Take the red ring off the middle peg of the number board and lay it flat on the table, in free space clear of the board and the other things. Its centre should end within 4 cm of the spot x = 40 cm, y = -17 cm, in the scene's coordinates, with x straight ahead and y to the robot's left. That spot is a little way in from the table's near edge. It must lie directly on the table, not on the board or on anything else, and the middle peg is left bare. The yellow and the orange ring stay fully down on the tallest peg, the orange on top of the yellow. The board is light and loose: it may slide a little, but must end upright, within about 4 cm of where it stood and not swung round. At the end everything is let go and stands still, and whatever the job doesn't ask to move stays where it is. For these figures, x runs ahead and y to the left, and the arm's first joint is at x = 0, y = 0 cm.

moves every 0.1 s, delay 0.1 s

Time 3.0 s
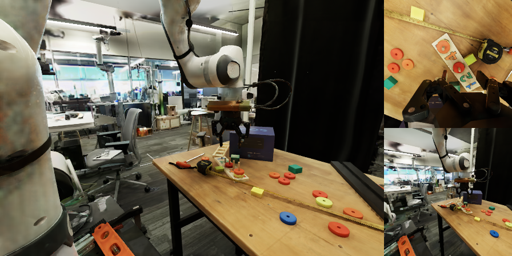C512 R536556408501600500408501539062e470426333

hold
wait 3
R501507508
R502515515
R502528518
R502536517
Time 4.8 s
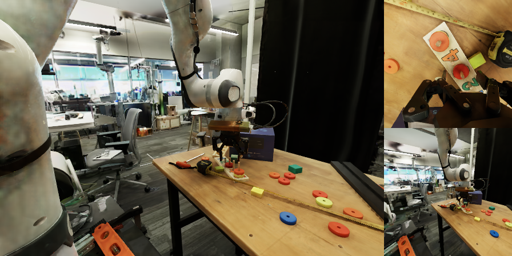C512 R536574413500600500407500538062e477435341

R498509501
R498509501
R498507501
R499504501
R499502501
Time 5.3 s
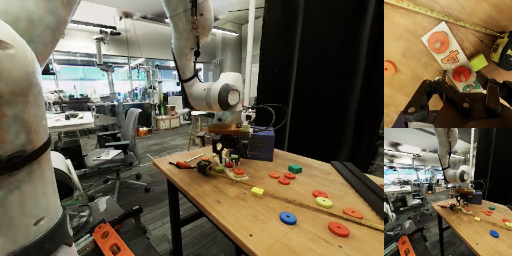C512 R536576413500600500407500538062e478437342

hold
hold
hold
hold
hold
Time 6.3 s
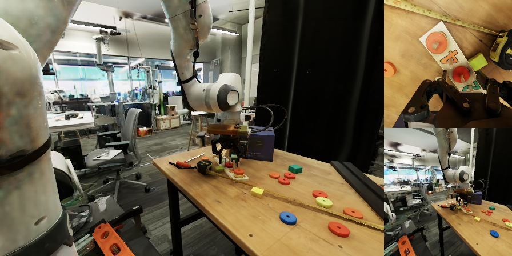C512 R536577413500600500408501540062e478437343

hold
hold
R500500501500500500460
R500500501500500500460
R500500500500500500460
R500500500500500500460
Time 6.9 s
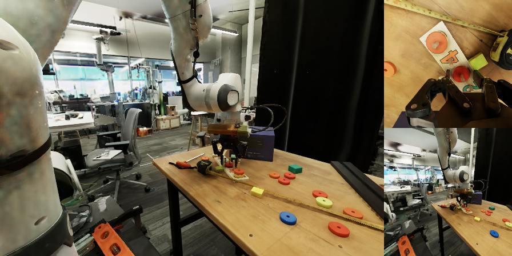C512 R536577414501600500408501540044e478437343

R500500500500500500460
R499500500500500500464
R499500500500500500464
R499500500500500500464
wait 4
R499497498
R498493497
R496485496
R495478494
R495466494
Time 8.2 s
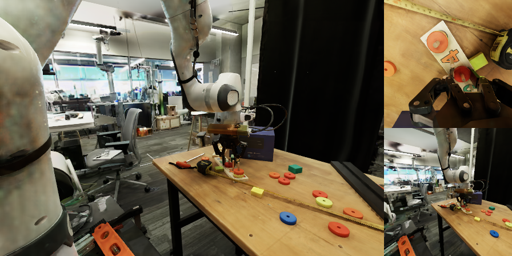C512 R536576414501600500408501539036e477436342

R494456493
R493449484
R493445475
R494458453
R495473434
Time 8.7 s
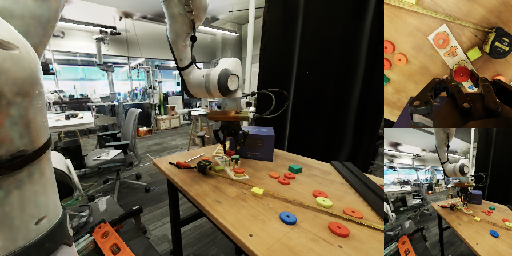C512 R538561413503600501409502540036e473430336

R496488418498499503490
R496496411499498503490
R496499411
R496499414
R495498417
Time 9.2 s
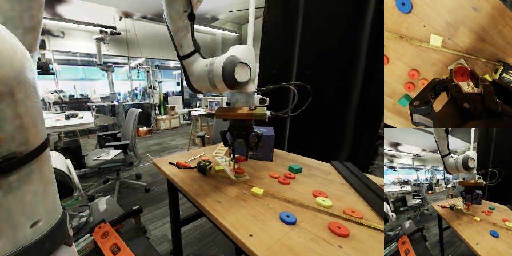C512 R541561383501600497409502540036e469423325

R495497419
R495497420
R495497420
R495498422
R496499424
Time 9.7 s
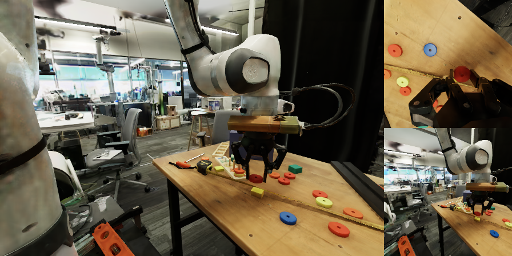C512 R543563356500600497409501540036e466420316

R495509435
R495518445
R494528464
R494536478
R495537490
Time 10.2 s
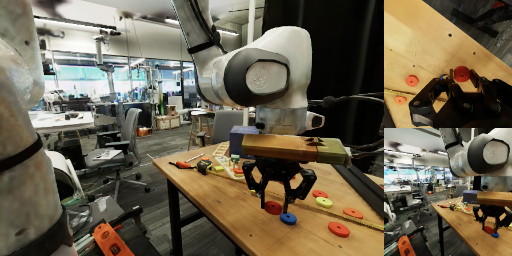C512 R544568334501600499409501540036e467419311

R496536496
R498528498
R499521499
R501511499
R502505499
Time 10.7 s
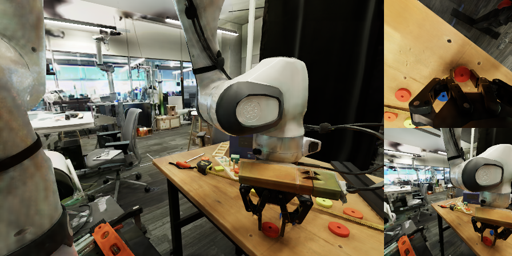C512 R542580332500600498408501540036e475423315

R503501499
R502500499
hold
hold
hold
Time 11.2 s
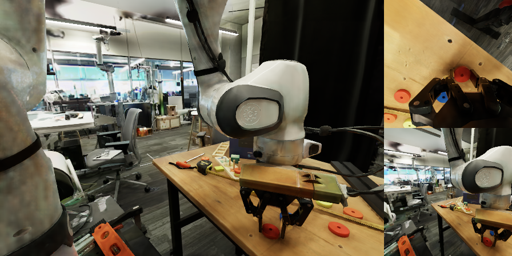C512 R542580332500600499408501540036e476424315

hold
hold
hold
hold
hold
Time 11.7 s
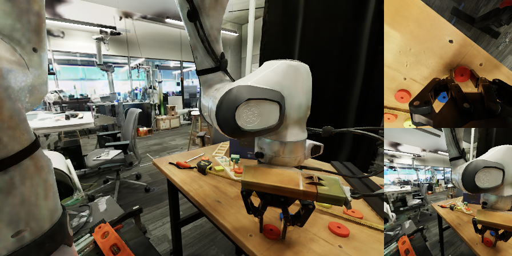C512 R542580332500600500408500539036e476424315

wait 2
R500500500500501500518
R500500500500501500518
R500500500500500500518
R500500500500500500512
hold
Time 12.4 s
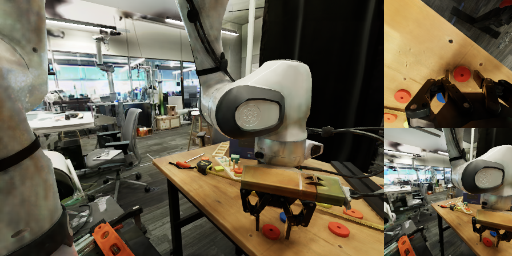C512 R543580332500600500408500539052e476424315

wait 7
R500489500
R500478500
R500457500
R497438499
R494421499
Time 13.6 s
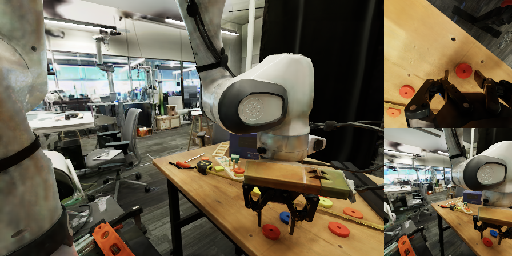C512 R545574332501600500408501539054e471421312

R491412499
R488419498
R487429497
R486454496
R488475496
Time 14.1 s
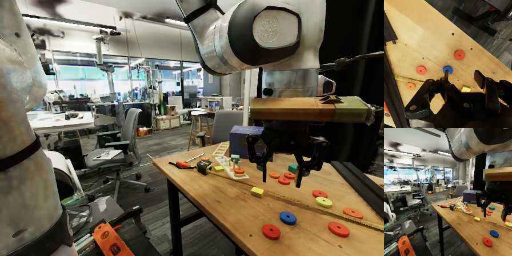C512 R546549333502600502408501538054e454415303

R489491495497501502500
R489498495497501502500
R490500495497501502500
R490500495498501502500
R491499496
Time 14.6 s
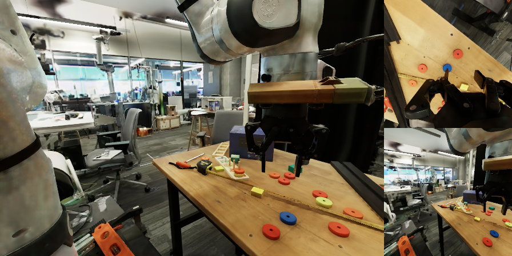C512 R544545333502600501408501539054e450414301

R493498498
R496497499
R497497500
R499497500
hold
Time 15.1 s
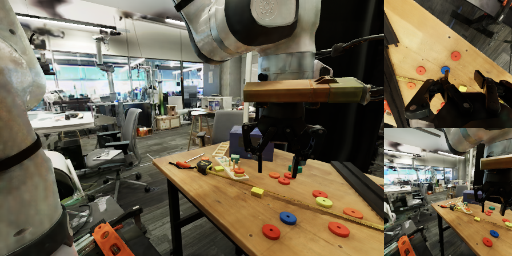C512 R543545332501600500408501539054e449414300

hold
hold
hold
hold
hold
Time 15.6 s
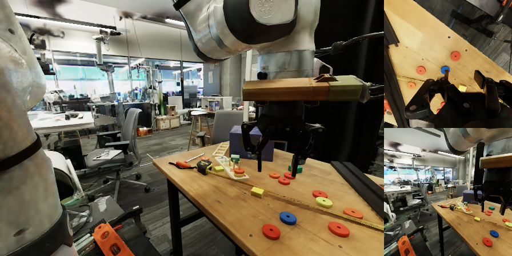C512 R542544332501600500408501539054e448414299

hold
hold
hold
hold
hold
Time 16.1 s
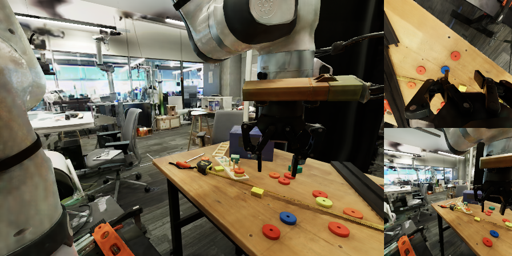C512 R542544332501600500408501539054e448414299

hold
hold
hold
hold
hold
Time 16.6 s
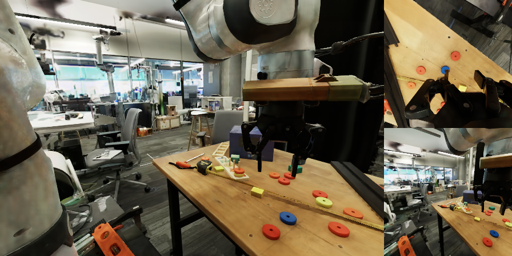C512 R542544332501600500408501539054e448414299

done
